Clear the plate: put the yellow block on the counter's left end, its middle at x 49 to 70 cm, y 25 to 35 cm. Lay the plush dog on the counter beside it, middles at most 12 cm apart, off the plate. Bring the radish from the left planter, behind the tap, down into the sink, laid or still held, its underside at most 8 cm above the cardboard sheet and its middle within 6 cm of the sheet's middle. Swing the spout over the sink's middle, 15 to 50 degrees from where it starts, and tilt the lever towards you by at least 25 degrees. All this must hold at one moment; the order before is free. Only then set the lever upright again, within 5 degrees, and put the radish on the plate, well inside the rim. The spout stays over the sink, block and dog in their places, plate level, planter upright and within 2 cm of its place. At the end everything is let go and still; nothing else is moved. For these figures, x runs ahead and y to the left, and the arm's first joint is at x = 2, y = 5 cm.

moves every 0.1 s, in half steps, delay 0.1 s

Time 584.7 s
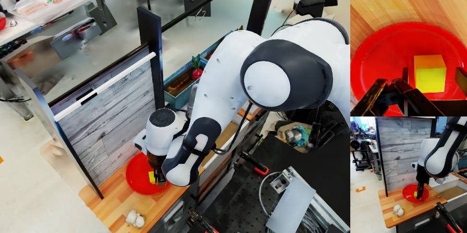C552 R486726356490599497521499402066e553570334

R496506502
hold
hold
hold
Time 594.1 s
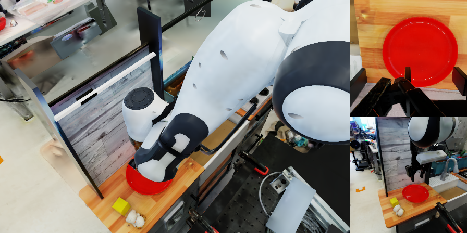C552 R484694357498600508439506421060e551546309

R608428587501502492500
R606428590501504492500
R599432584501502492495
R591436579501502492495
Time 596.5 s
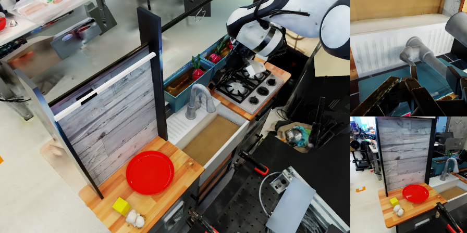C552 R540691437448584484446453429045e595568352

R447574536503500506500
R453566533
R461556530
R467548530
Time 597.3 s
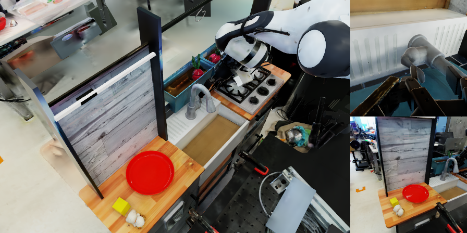C552 R532704439447583482449451429045e591582356

R488516523
R492510519
R497504514
R503498510
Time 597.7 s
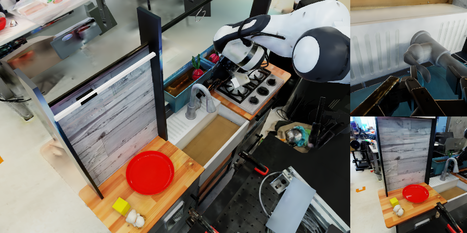C552 R530706441446582484448452429045e590585356

R505496506
R504496500
R504498496
R501498494
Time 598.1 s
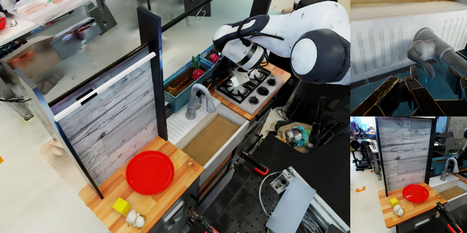C552 R530706443446583485448453429045e590586356

R501498494
R501498494
R501498494
R501498494
R501498494
R501498494
R501498494
R501498494
R501498494
R502496496
R502496496
R502496498
R502496498
R500494498500500500460
R500496498500500500460
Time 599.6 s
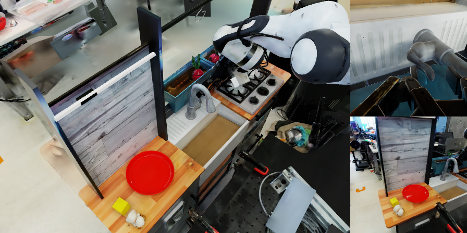C552 R530707442446583484448453429044e590586356

R500496498500500500460
R500498498500500500468
R500500500500500500478
R492498497500498500488
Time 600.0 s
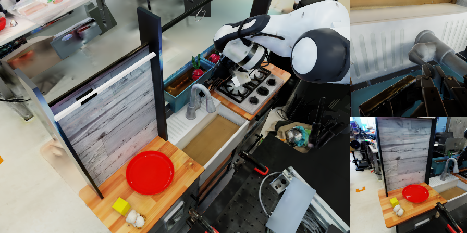C552 R531706442446583485447453429012e590585356

R492498497500498500488
R492498497500498500488
R492498497
R492498497
R492498497
R492498497
R505500485502498504490
R517502474505498508490
R529508465507498509490
R536510458507498511490
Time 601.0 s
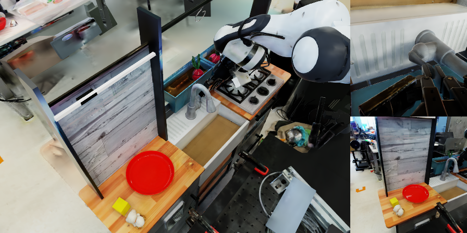C552 R531706442446583486448454428012e590584356

R541514454505498512490
R538514456503498508490
R536516458503498508490
R528514463505498506490
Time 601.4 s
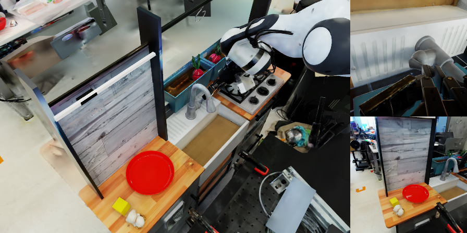C552 R535707439442581489450454427012e594581356

R527514467505498508490
R525512467505498508490
R523512469505498508490
R523514469505496508490
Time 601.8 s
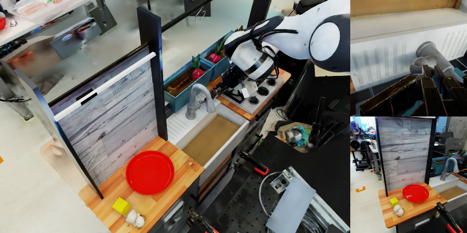C552 R537709437440580491451455426011e597579356

R521510472503496506490
R517508474
R517506474
R517506474
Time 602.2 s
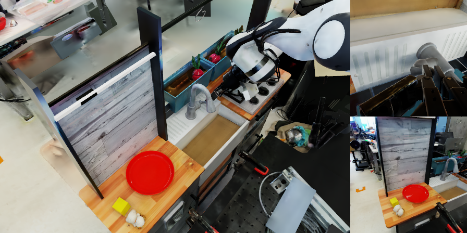C552 R538710436439579493451455425011e598579356

R517506474
R517506474
R517506474
R517506474
R517506474
R509502487500498502527
R502498500500500500527
R502498500500500500527
R503498506502500500518
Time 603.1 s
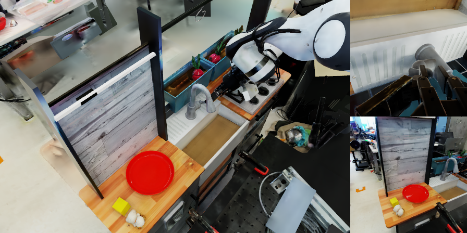C552 R537710435439579492451455425025e598579356

R518480514506502495509
R532464521509504491500
R546428535514508482505
R559400546522510476505
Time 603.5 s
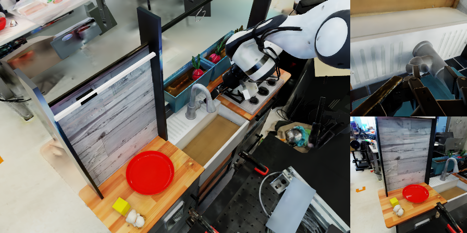C552 R537707436439579493451456425039e598576355

R548378557525512469513
R534366561527512465509
R509384565528512463517
R489406569529514465509
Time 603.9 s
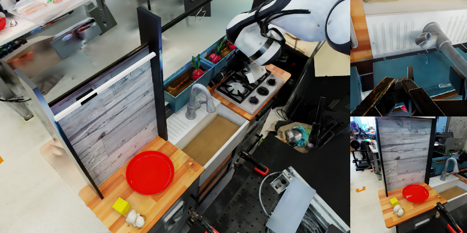C552 R541688445448585505443470423054e594563350

R471450571527512467515
R461484574525512469507
R465512570521510474509
R469524572520508480500
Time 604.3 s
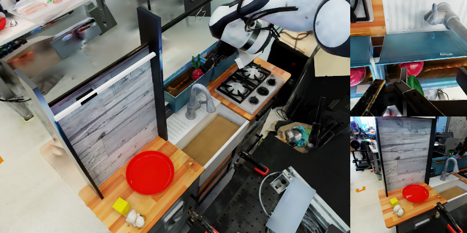C552 R535677451462591517436487424070e585557345

R479530569516506484500
R487534566515506488500
R498530559511504493500
R501526552510502495500
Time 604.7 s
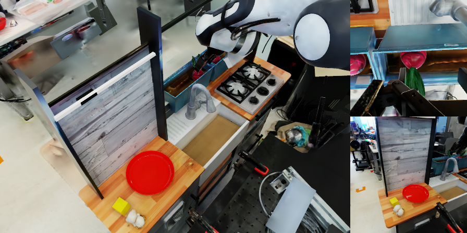C552 R530678455469592522434495425073e578560344

R505522546510502495500
R506518542510502495500
R506518538508502497500
R504518538508502497500
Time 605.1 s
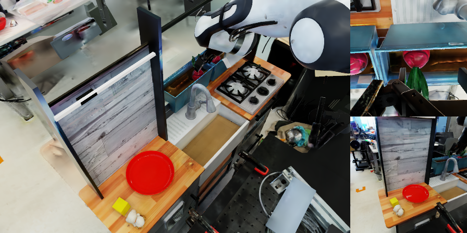C552 R530679457470592523433496425073e577562345

R503516534508500497500
R501512526
R500504518
R499498508
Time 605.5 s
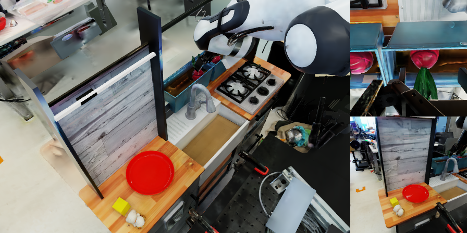C552 R531682460471592526433500425073e577565346

R498494502
R500494498
R502496496
R503498494
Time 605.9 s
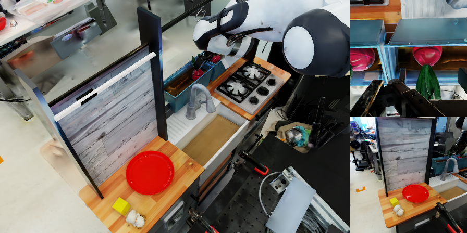C552 R530681462471592527433500425073e577566347

R503498494
R503498494
R503498494
R503498494
R503498494
R501498494
R501498494
R501498494
R501498494
R499496494
R500496496
R500496496
hold
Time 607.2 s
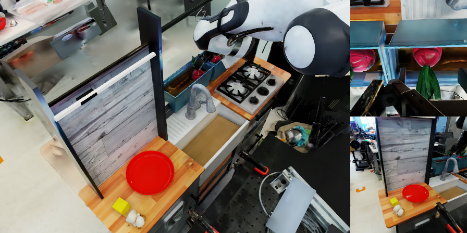C552 R531681461471592526433500426073e577566347

hold
hold
hold
hold
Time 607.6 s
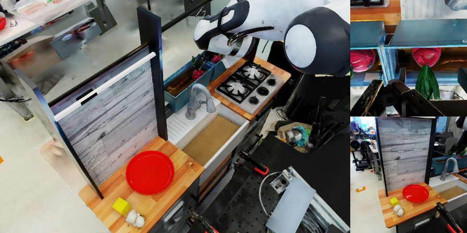C552 R531681461471592526433500426073e577566347

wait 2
R496520504498500498500
R491538507
R487554509496500496500
R486562516
R482560522498502496500
R481552526
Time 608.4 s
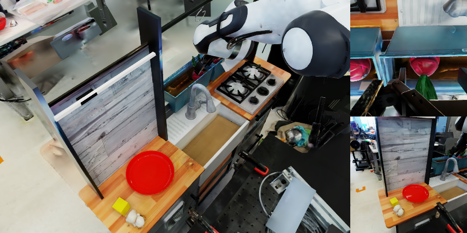C552 R531686459472593524434499425073e576568347

R481538526
R481532526
R483530526500502498500
R484530524
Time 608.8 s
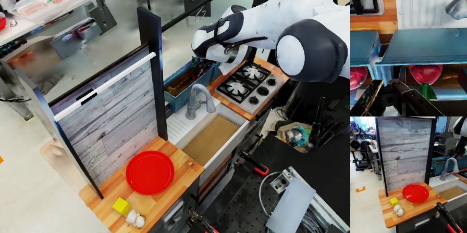C552 R530691460472593523433499425073e576572349

R486526524
R486528524
R484528524
R486528522
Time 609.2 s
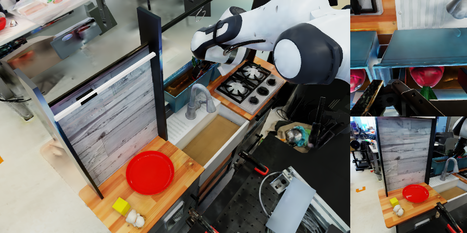C552 R529693461472593523433498426073e575574350

R486524520
R488520519
R488516517
R490514517
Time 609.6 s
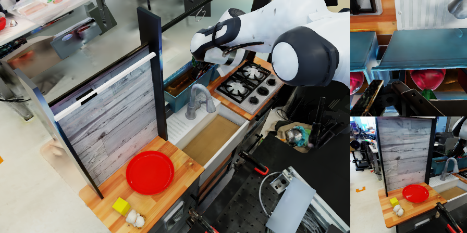C552 R529694461472593523433498426073e575576350

R490514517
R490514517
R492510517
R492504517
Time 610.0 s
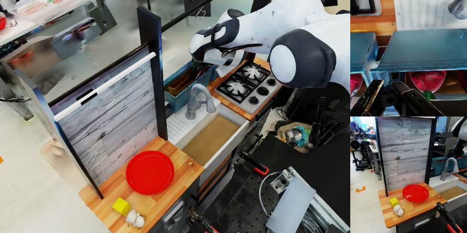C552 R528696462473594522433498426073e574577350

R495498513
R497494508
R500494504
R502496502
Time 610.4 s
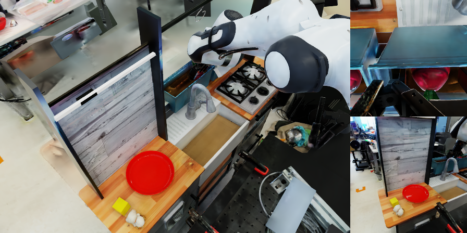C552 R527696464474594524433500426073e573580350

R504498498
R502500496
R502500496
R502500496
R502500496
R502500496
R502500496
R502500496
R502500496
R502500496
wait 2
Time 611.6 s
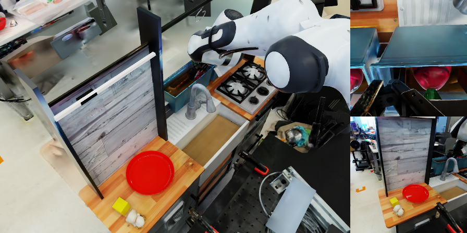C552 R527696464474594524433500426073e573580350

hold
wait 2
R500496500500500500460
R500496498500498500460
R498496498500498500460
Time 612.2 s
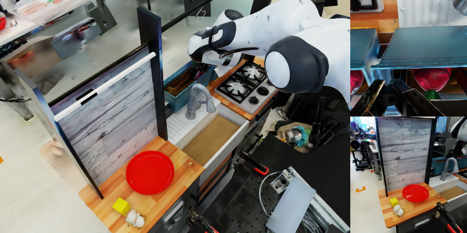C552 R528696464474594523433500426065e573580350

R498496498500498500460
R500496498500498500460
R500498500500500500460
R502498500500500500460
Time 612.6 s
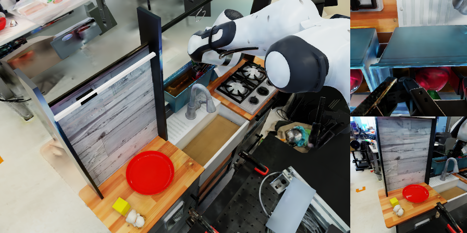C552 R527696464474594523433500426050e573580350

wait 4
R498480500504498504490
R498458500509498509490
R498432502516500514490
R500416502518500520490
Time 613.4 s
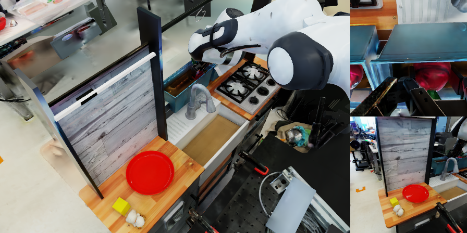C552 R527693464471593525433499426050e575577350

R507408493520498522490
R517406486518498520490
R539422466514492515490
R557438448507488509490
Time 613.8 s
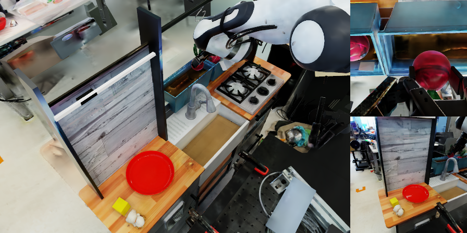C552 R526680464461586532434499424050e582567349

R584466421500478502490
R605488403496472496490
R611522388493464491490
R606544380491458489490
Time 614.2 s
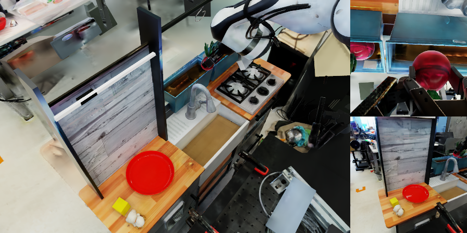C552 R537674455456585528444498417050e593557346

R587576389493454489490
R570598400497450490490
R550620420501450490490
R536636436503452492490
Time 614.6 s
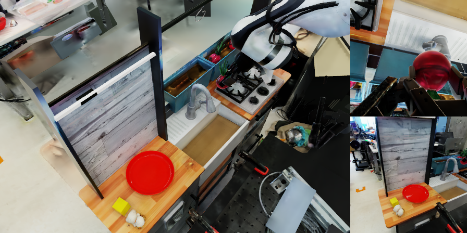C552 R551685437456589514466498406050e602553344

R519650450505454493490
R510658459507454493490
R496662464509456493490
R485662469509456493490
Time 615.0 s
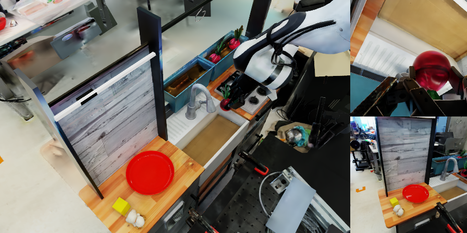C552 R555704424458591502492499400049e606561349

R476646478510460495490
R469632489512466495490
R470608501512474495490
R475590509510480495490
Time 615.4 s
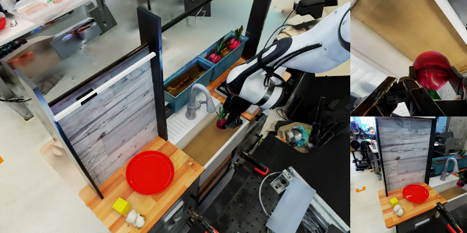C552 R551723414460592494514500401049e605572354

R486570518510486495490
R494560523508490495490
R503546528508496495490
R509538529508498495490
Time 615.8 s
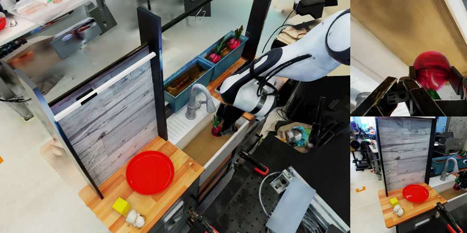C552 R547730411461592492523501403049e603578356

R509534529508500495490
R511530529508502495490
R509530529506502495490
R509530527506502495490
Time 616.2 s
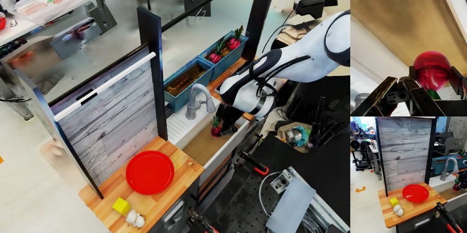C552 R547730412461592492524502403049e603579356

R506528523506502495490
R502522518
R499512512
R501502506
